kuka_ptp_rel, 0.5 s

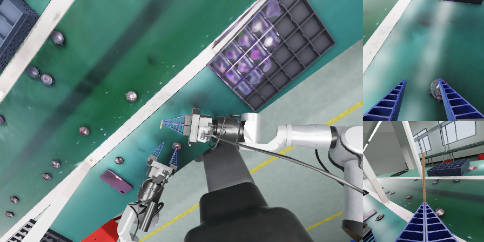R joints -35 -40 78 -100 111 26 72, 323 105 170, 49 87 4, 85 -46 -26, 2. L joints 29 69 -36 -127 4 4 73, 163 169 48, 48 -60 -64, -79 -62 0, 61. Camera 536 -40 706, -39 16 -91, -38 -93 0

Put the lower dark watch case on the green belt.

R: GRIP(0.0)
L: PTP_REL {A1 -0.78, A2 1.14, A3 -3.55, A4 1.88, A5 -1.69, A6 -3.54, A7 1.77}
L: GRIP(61.7)
